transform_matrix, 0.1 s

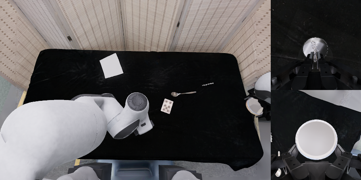R 358 -542 205, 0 0 -100, -95 -32 0, 81. L 300 0 75, 1 2 -100, -50 87 1, 7. Camera 133 -9 861, 41 2 -91, 4 -100 -1
right matrix: 0.315 -0.949 -0.003 0.358 -0.949 -0.315 0.000 -0.542 -0.001 0.003 -1.000 0.205; gripper: 0.081
left matrix: -0.868 -0.496 0.009 0.300 -0.496 0.868 0.017 0.000 -0.017 0.010 -1.000 0.075; gripper: 0.007

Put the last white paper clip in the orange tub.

right gripper: 0.042
left matrix: -0.862 -0.507 0.001 0.302 -0.507 0.862 0.018 0.002 -0.010 0.015 -1.000 0.052; gripper: 0.000
